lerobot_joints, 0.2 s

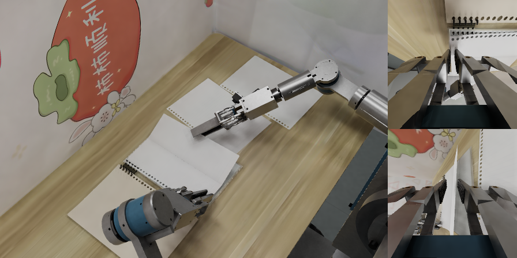R joints 99 -94 -81 -84 55 64 -4, 503 -68 57, 56 71 -42, 2 -52 -85, 25. L joints -96 -94 115 -113 -38 96 -128, 378 67 46, 0 -70 -72, 100 1 0, 8. Camera 93 473 953, 38 -48 -79, -79 -62 0
{"right_j1.pos": 98.5, "right_j2.pos": -94.5, "right_j3.pos": -80.9, "right_j4.pos": -83.8, "right_j5.pos": 55.3, "right_j6.pos": 64.0, "right_j7.pos": -4.3, "right_grip.pos": 27, "left_j1.pos": -95.5, "left_j2.pos": -94.1, "left_j3.pos": 115.0, "left_j4.pos": -112.6, "left_j5.pos": -37.9, "left_j6.pos": 95.7, "left_j7.pos": -127.6, "left_grip.pos": 9}

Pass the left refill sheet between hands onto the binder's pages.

{"right_j1.pos": 99.7, "right_j2.pos": -97.0, "right_j3.pos": -79.6, "right_j4.pos": -90.0, "right_j5.pos": 42.6, "right_j6.pos": 69.5, "right_j7.pos": -1.8, "right_grip.pos": 28, "left_j1.pos": -95.5, "left_j2.pos": -94.1, "left_j3.pos": 115.0, "left_j4.pos": -112.6, "left_j5.pos": -37.9, "left_j6.pos": 95.7, "left_j7.pos": -127.6, "left_grip.pos": 0}
